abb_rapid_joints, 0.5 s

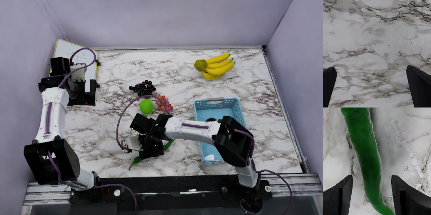R joints 64 117 85 -44 -12 -40, 167 72 34, -9 31 -95, 96 26 -1, 49. L joints 10 87 80 -56 6 10, 332 355 173, 45 -2 -89, -3 -100 1, 89. Camera -145 47 964, 49 -2 -87, -3 -100 0
T_ROB_R: MoveAbsJ [64.2,116.6,85.4,-44.4,-12.3,-39.7], vmax, fine, tool0;
T_ROB_R: g_MoveTo 48.6;
T_ROB_L: MoveAbsJ [10.3,87.3,79.6,-55.8,6.2,10.0], vmax, fine, tool0;
T_ROB_L: g_MoveTo 89.1;

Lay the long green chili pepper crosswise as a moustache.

T_ROB_R: MoveAbsJ [64.2,117.4,83.0,-41.0,-12.2,-39.4], vmax, fine, tool0;
T_ROB_R: g_MoveTo 47.8;
T_ROB_L: g_MoveTo 89.2;
